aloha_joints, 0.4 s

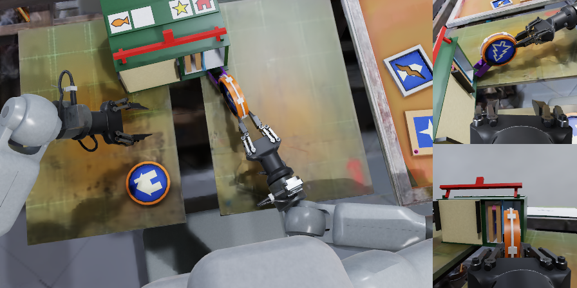R joints -46 24 -46 129 36 18 54, 435 -122 82, 95 29 -11, 29 -96 -1, 27. L joints 7 -29 18 -108 -22 28 69, 438 110 145, 11 -68 -73, -98 4 -19, 60. Camera 112 5 1153, 24 -4 -97, -18 -98 0
[0.130, -0.513, 0.319, -1.878, -0.389, 0.485, 1.196, 0.67, -0.798, 0.422, -0.801, 2.249, 0.623, 0.310, 0.942, 0.30]

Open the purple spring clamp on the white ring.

[0.052, -0.508, 0.408, -1.855, -0.416, 0.453, 1.192, 0.67, -0.706, 0.165, -0.771, 2.286, 0.778, 0.295, 0.547, 0.00]
